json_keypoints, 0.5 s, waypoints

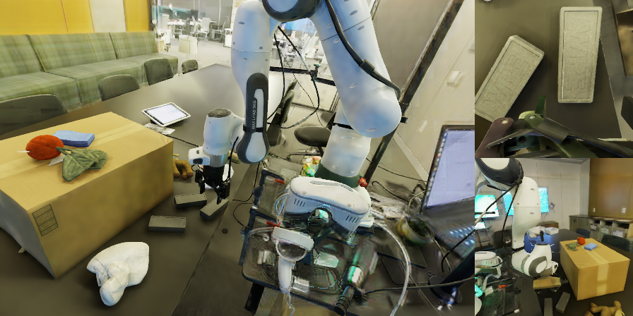R 382 28 93, -1 -1 -100, -95 31 0, 76. Camera 180 661 691, 17 -84 -52, -95 -28 15
{"arm": {"points": [383.4, 29.2, 212.6, 428.1, 12.4, 92.4, 336.7, 42.6, 92.7]}}

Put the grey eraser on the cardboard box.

{"arm": {"points": [387.7, 32.6, 132.6, 432.9, 17.0, 12.4, 342.0, 48.5, 12.7]}}
